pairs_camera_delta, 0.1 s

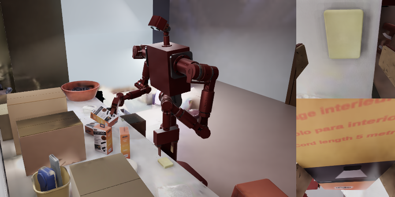R -260 128 1881, -13 54 -83, -20 81 56, 52. L 102 304 1520, 0 94 34, 90 -15 40, 74. Base. Head 0 60. Camera 889, 0 -94 -34

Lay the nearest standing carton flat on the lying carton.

R: position x=-10 y=-2 z=+6 rotation rx=-0.4 ry=+3.6 rz=-2.8 grip=-11 | L: rotation rx=+0.0 ry=-0.1 rz=+0.0 | base forward=+0 left=+0 turn_left=+0.0 | head pan=+0.0 tilt=-0.1
